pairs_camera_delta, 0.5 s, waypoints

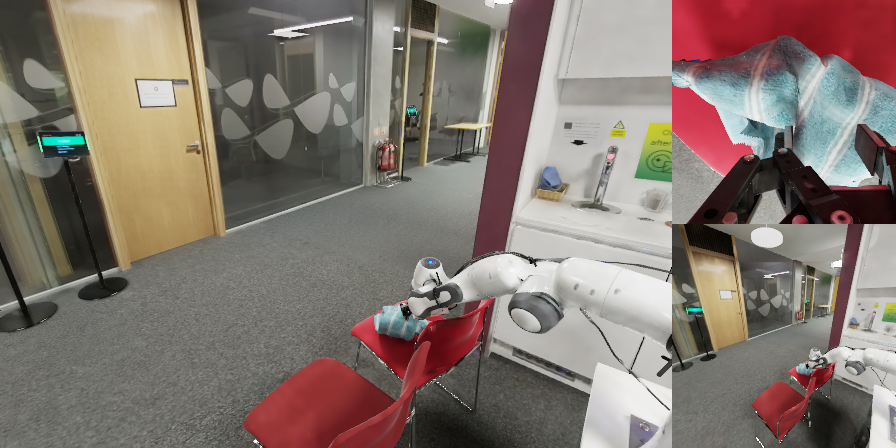R 323 389 1424, -3 75 66, -98 10 -16, 51. Camera 1498, -1 -93 -37

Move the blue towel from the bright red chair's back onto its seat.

position x=+11 y=-101 z=-41 rotation rx=-2.3 ry=+1.3 rz=+1.5 grip=+36
